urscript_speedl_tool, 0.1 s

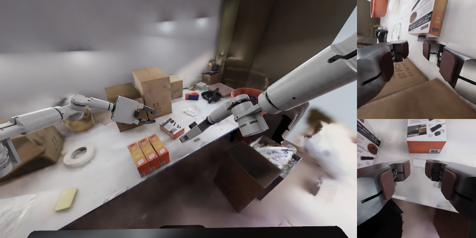R 24 582 540, -40 83 40, 73 3 68, 45. L -190 548 719, 72 57 40, -34 79 -51, 45. Base. Camera 639, -1 62 79, 100 2 0

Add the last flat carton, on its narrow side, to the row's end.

speedl(in_tool([-0.001, 0.000, 0.005, -0.01, 0.00, -0.05]), a=5) # right
rq_move(141) # right
speedl(in_tool([-0.032, -0.003, -0.009, 0.01, -0.04, -0.02]), a=5) # left
rq_move(143) # left
set_base([0.000, 0.000, 0.00])
